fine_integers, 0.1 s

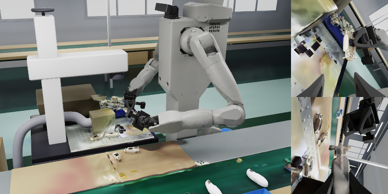R 355 -33 124, 31 94 -15, -13 20 97, 21. L 366 116 129, 9 -97 -23, -58 -24 78, 42. Camera 898 1690 870, -33 -88 -34, -94 35 0
35506,-3255,12365,1461,21609,17992,2061,36587,11564,12892,17652,-4944,5166,4201

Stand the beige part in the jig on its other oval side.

35266,-3347,12623,-605,20822,17956,1577,37535,10265,12969,16632,-5377,4035,4288
